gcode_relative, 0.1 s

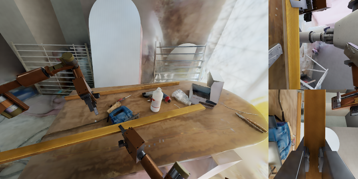R 525 66 176, 77 64 2, -4 1 100, 6. L 549 189 281, -69 -51 -50, -51 -14 85, 83. Base. Camera 247 -1 614, 82 0 -57, 0 -100 1

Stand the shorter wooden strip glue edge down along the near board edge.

T1 G91 G1 X1.4 Y1.5 Z-8.1 A-1.4 B5.1 C-0.1 S0.0
T2 G91 G1 X0.3 Y0.7 Z5.5 A-0.5 B-0.7 C-0.2 S83.6
